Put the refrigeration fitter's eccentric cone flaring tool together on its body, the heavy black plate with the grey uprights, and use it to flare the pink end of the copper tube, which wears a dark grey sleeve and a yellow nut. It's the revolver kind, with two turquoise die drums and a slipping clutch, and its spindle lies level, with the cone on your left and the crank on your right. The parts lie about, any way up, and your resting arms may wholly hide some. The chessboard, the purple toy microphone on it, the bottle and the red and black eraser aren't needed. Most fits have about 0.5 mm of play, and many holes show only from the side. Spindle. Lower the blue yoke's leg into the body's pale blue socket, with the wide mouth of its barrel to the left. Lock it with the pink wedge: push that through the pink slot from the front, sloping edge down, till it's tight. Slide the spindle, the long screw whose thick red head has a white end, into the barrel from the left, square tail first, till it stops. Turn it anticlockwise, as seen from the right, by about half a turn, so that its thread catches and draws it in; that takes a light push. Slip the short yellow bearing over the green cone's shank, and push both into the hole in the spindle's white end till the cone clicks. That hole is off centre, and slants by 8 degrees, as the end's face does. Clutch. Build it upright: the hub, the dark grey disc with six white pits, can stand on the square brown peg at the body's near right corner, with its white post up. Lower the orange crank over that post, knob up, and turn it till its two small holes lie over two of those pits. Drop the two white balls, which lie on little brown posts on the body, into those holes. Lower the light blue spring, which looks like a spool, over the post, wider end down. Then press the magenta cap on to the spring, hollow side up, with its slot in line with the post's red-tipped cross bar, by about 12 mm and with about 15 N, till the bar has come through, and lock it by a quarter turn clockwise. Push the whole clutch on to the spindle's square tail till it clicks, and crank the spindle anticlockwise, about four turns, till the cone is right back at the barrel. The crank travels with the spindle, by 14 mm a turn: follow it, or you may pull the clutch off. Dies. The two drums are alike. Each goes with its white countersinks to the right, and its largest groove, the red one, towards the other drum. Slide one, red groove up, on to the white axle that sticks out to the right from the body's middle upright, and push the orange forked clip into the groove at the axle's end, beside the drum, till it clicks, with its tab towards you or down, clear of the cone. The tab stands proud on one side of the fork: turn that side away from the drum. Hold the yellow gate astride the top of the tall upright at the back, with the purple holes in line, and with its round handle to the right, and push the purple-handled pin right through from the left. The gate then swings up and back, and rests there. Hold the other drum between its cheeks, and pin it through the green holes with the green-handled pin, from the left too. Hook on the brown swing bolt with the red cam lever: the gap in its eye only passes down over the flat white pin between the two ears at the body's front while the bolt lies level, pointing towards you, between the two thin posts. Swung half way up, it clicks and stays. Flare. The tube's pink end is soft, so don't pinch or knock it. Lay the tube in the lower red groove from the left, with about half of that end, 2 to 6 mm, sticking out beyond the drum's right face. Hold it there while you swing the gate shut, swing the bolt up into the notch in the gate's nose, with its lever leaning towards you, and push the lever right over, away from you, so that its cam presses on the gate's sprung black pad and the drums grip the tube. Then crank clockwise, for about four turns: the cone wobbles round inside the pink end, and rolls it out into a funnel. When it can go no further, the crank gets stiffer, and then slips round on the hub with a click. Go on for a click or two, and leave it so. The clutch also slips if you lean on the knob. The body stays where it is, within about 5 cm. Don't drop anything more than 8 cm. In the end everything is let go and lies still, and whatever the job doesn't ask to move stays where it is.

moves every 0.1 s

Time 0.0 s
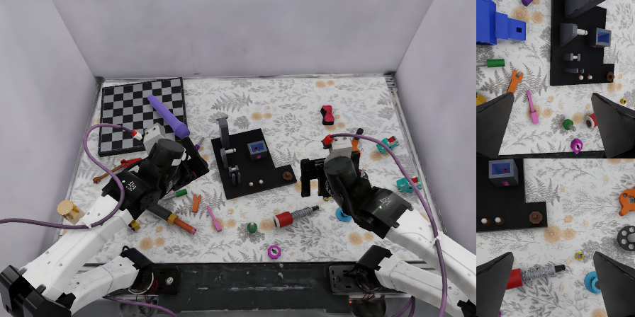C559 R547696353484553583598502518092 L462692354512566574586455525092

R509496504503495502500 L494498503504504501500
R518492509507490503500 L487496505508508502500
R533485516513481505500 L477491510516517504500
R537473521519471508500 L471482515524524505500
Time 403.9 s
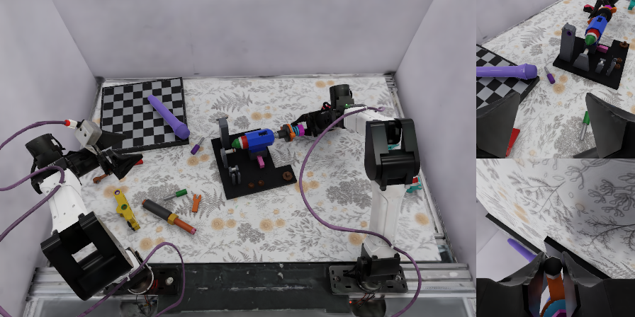C559 R541731416451576543520558421020 L425682368575509565566499425079

R500494503
R500495502
R499496501
R500497500
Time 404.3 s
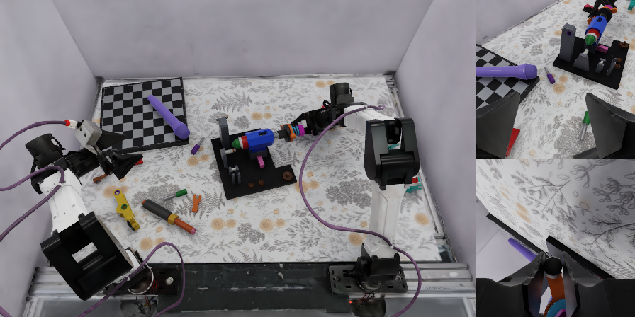C559 R541730417451576542520557421020 L425682368575509565566499425079

R500498500
R500498500
R499498500
R499498500
R498498500
R499498500
R498498500
R499498500
R499498500
R499499499
hold
R498491506
R497483513
R499465514
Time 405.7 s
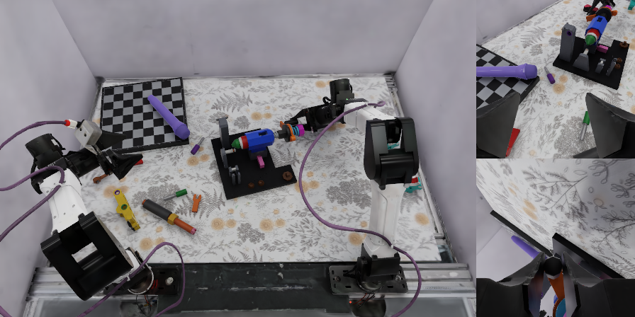C559 R540725420449574543520559422020 L425682368575509565566499425079

R502454509
R509454492497502498490
R512451480498503498490
R515451464500503498490
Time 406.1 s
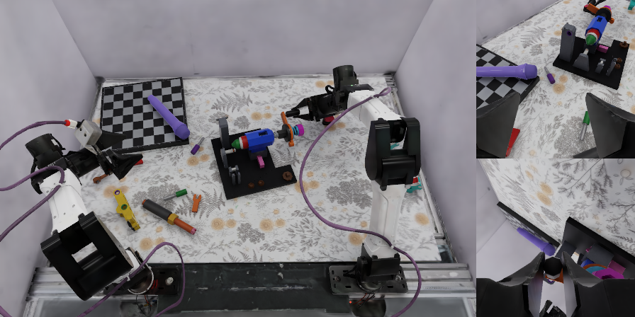C559 R541714419448575541521558421020 L425682368575509565566499425079

R518451452
R520472441
R519491439
R517513445
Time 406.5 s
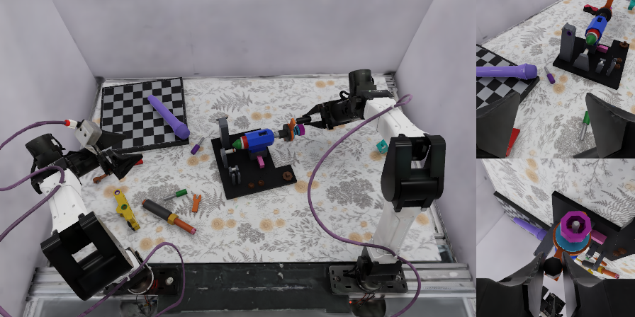C559 R547706402450577541520556419020 L425682368575509565566499425079

R514525452
R510539467504499500490
R507547479504498500490
R502551497505498500490
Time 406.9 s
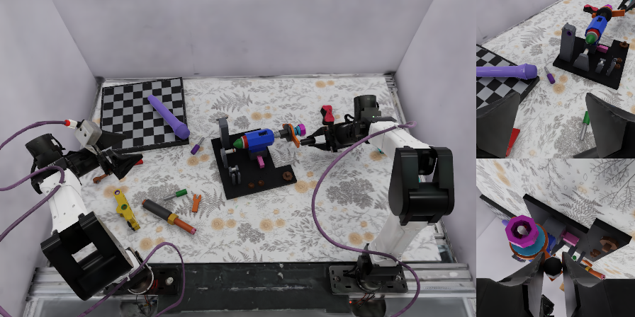C559 R550717392450576541518556419020 L425682368575509565566499425079

R498555509504497499490
R495556526503498498490
R493553539503499498490
R492531554505500497490
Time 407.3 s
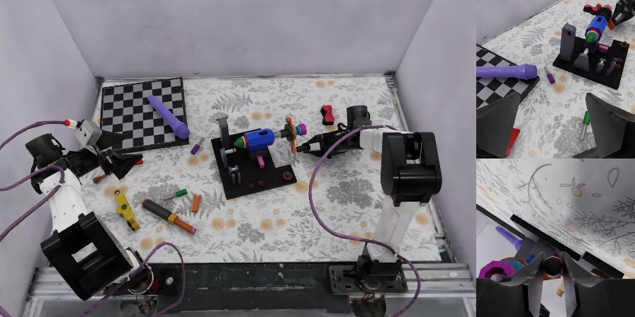C559 R548733397446575538519555418020 L425682368575509565566499425079

R490513563506501496490
R491491563505502495490
R492475560504503496490
R495458546502504497490
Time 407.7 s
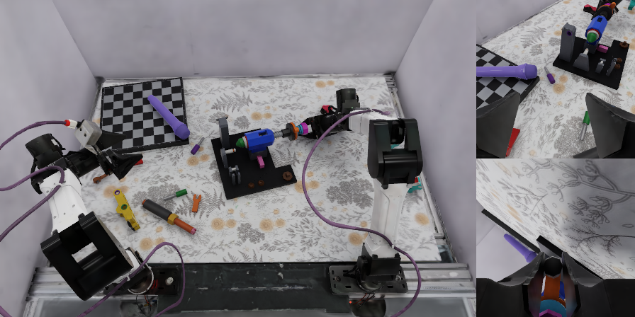C559 R544731417447573542521560423020 L425682368575509565566499425079

R498450531500504498490
R505451507496504497490
R509455492494505496490
R514455478496505496490
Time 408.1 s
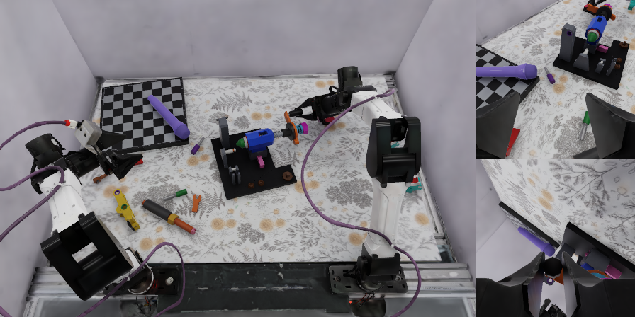C559 R543718422446573541521559422020 L425682368575509565566499425079

R518449467499505496490
R520455452500504496490
R521470441499503497490
R519496441499503498490
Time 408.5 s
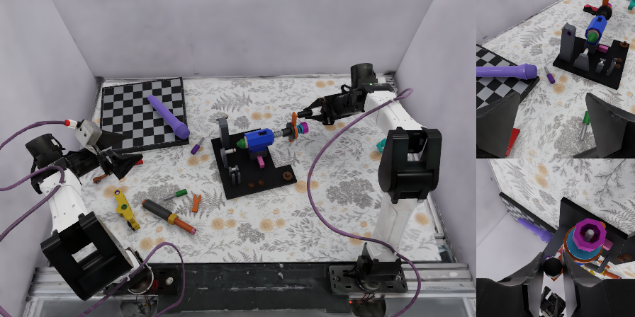C559 R548706411448575541520558421020 L425682368575509565566499425079

R518513445
R513522459
R509524473504499498490
R504515488505498498490
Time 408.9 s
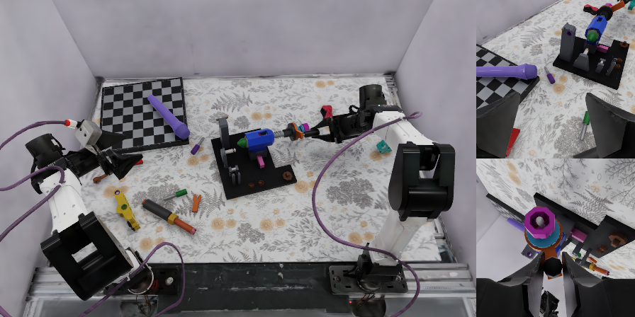C559 R552712396449576540518555418020 L425682368575509565566499425079

R503507494505498498490
R502502497504499498490
R503502497503500498490
R503503496503500497490
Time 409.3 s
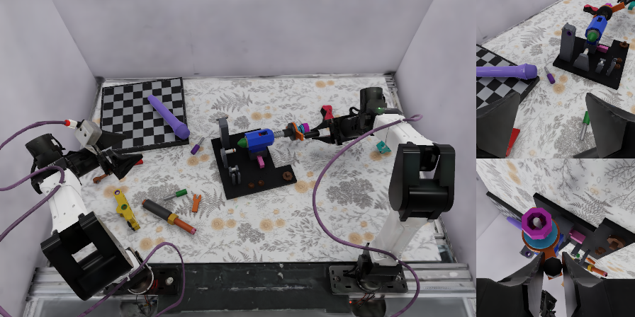C559 R552712396448575541518557420020 L425682368575509565566499425079

R503503495502500497490
R502503496
R503502497
R503502498
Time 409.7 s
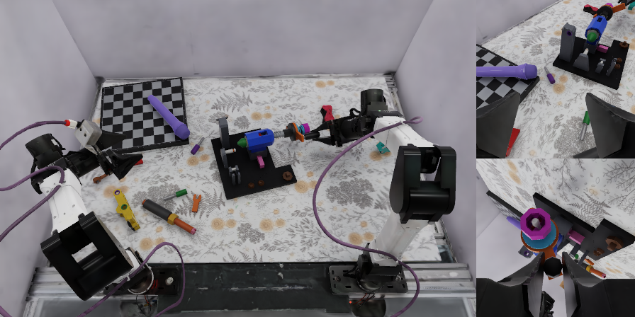C559 R553712395449575543519558421020 L425682368575509565566499425079

R503502499
R502502499
R502502499
R502502499
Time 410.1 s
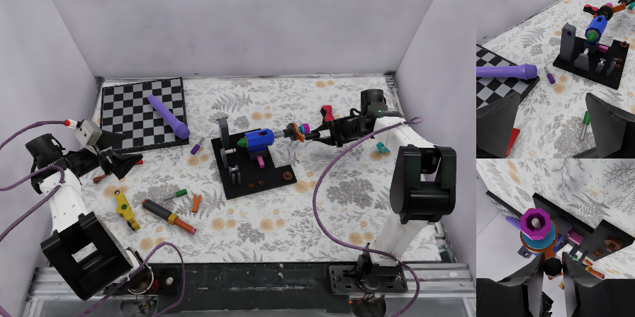C559 R553712395449575543520559421020 L425682368575509565566499425079

R502502499
R502502499
R501502499
hold
hold
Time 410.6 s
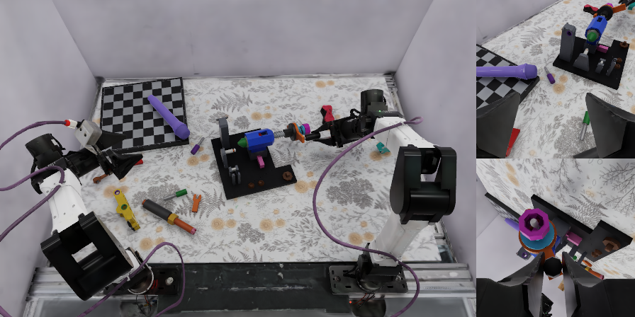C559 R553713394450576543520558421020 L425682368575509565566499425079

hold
hold
hold
R501508495
R501517489
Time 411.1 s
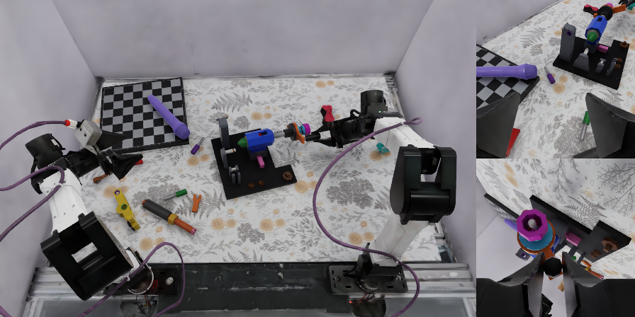C559 R553714394451576543520558421020 L425682368575509565566499425079

R501535493
R499548498
R495555514
R491560527498498502490
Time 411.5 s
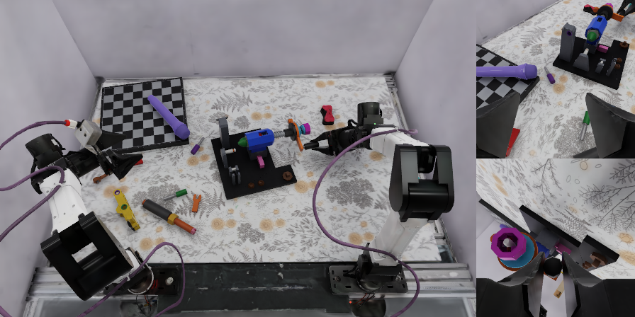C559 R554725393451576543519558421020 L425682368575509565566499425079

R488550544
R486533557
R485510563
R485493565
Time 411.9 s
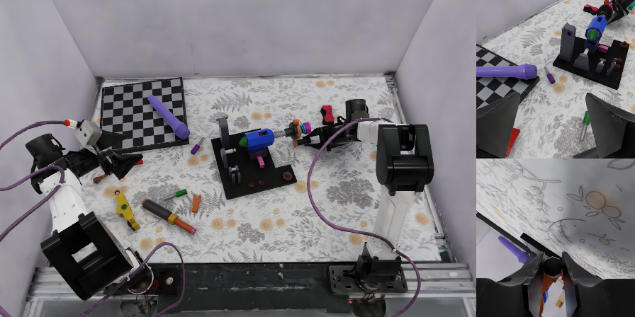C559 R551735405450576541521557420020 L425682368575509565566499425079

R486472557
R488459549
R491448530498501503490
R496444515497501504490
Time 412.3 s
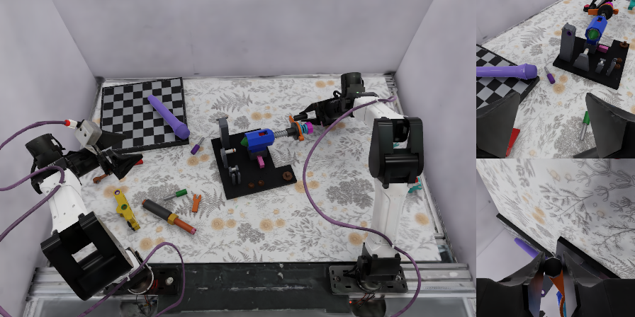C559 R548722423452575545522560424020 L425682368575509565566499425079

R502450491495501503490
R505451477495501503490
R509451462498501503490
R513454451499500503490
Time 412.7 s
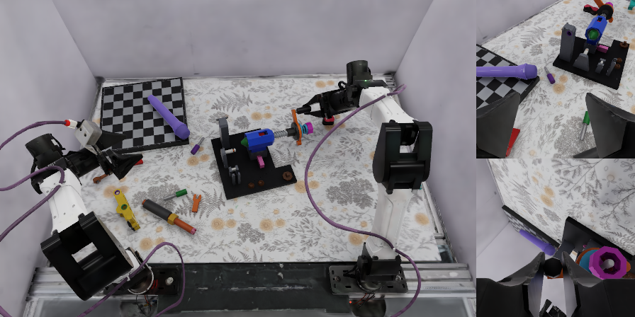C559 R549709417452576544521558422020 L425682368575509565566499425079

R515477441498499503490
R515497442498499503490
R513519451499498504490
R511529461502498504490
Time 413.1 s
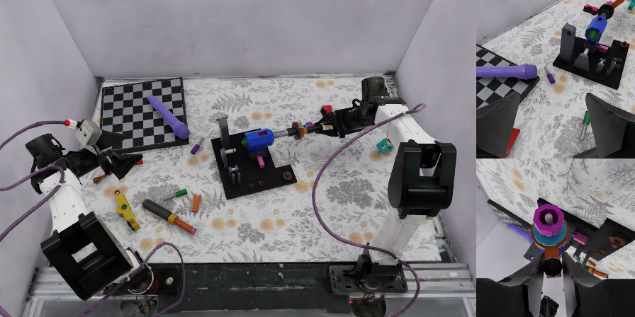C559 R555710397454579540521553418020 L425682368575509565566499425079

R506539479505497505490
R503545489505497505490
R498548505504496504490
R494554516502496503490
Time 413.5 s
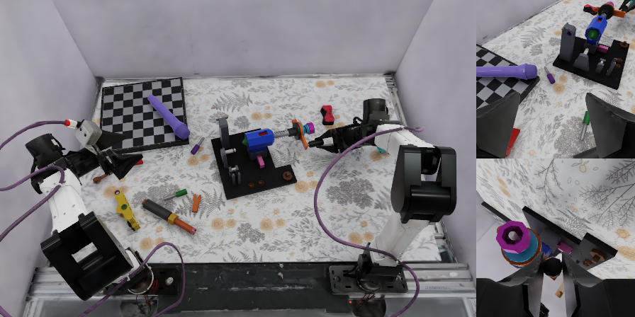C559 R557721393453577543520557420020 L425682368575509565566499425079

R490554532500496503490
R488550544501497503490
R487527557502498502490
R485511565503499500490
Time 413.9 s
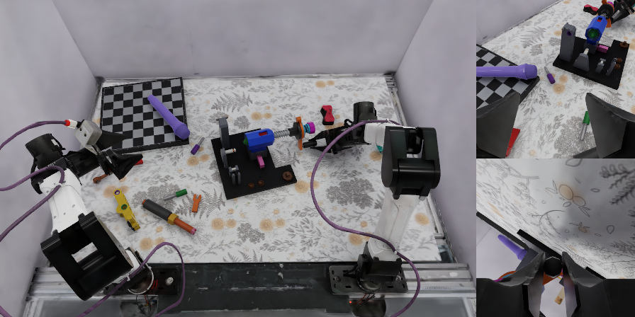C559 R555735404450577540520556420020 L425682368575509565566499425079

R486488563503500500490
R486471557
R489464540
R491464527499501503490
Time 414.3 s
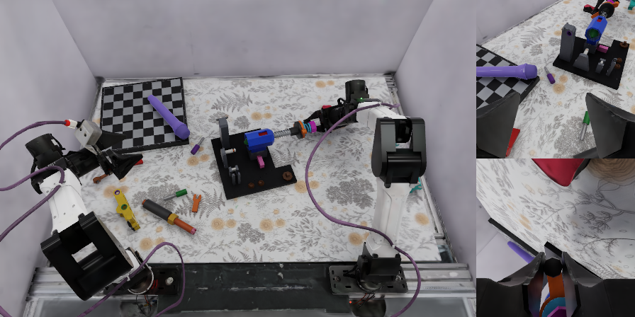C559 R552728420453577544523559422020 L425682368575509565566499425079

R494476514498501504490
R495489505497501505490
R495500501496500504490
R495502501497500504490
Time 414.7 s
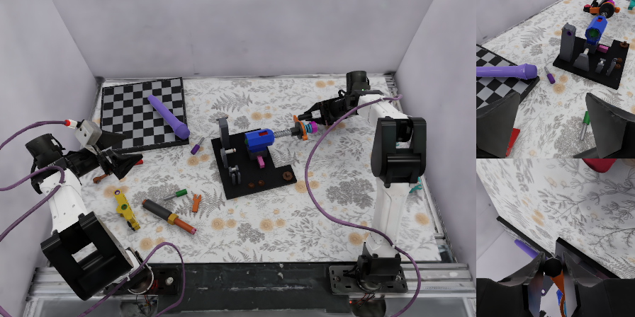C559 R552723422453576544522559422020 L425682368575509565566499425079

R495502501497500504490
R495501502497500504490
R495501502498500504490
R495501501498499504490
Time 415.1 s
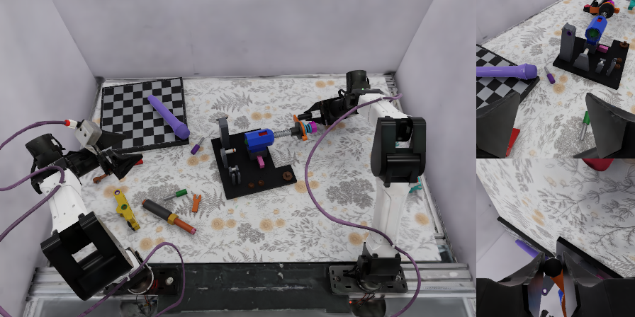C559 R552723422452577543521558421020 L425682368575509565566499425079

R496502501499499503490
R497501501
R498500501
hold
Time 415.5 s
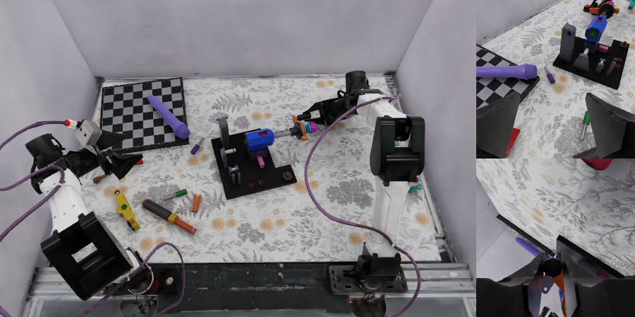C559 R551724422450576542520557420020 L425682368575509565566499425079

hold
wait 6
R500499501501500500523
R500500501501500500523
R500500501501500500520
